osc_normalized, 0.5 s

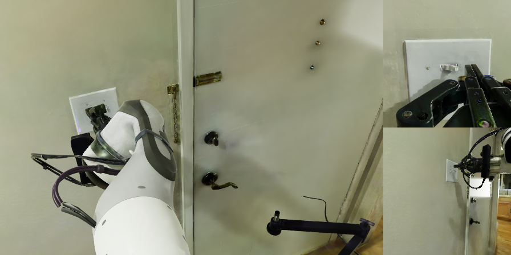R 680 -4 619, 96 28 1, -1 -1 100, 0. Camera -130 -3 1146, 75 -26 -60, -33 -94 0

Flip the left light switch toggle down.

[0.032, 0.017, -0.001, -0.001, 0.008, 0.002, 0.99]
